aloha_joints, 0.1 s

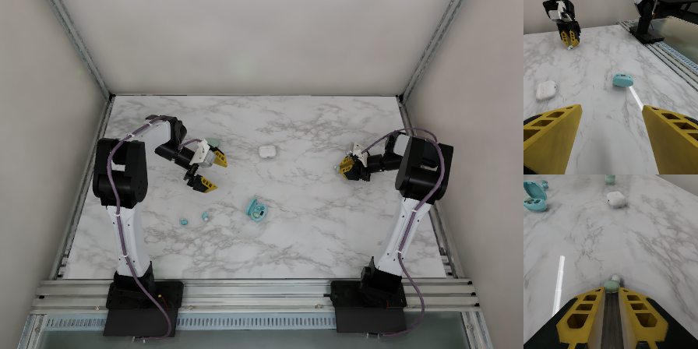R joints -16 131 83 -50 -55 -99, 406 -287 14, 18 80 -57, 98 -22 0, 19. L joints -6 123 87 -74 61 112, 322 113 109, -28 -85 -44, -95 31 0, 76. Camera -164 1 956, 50 -1 -86, -1 -100 1
[-0.112, 2.143, 1.524, -1.298, 1.067, 1.960, 0.81, -0.284, 2.279, 1.453, -0.875, -0.958, -1.732, 0.20]

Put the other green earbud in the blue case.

[-0.112, 2.143, 1.524, -1.298, 1.067, 1.960, 0.82, -0.289, 2.231, 1.484, -0.966, -0.957, -1.742, 0.16]
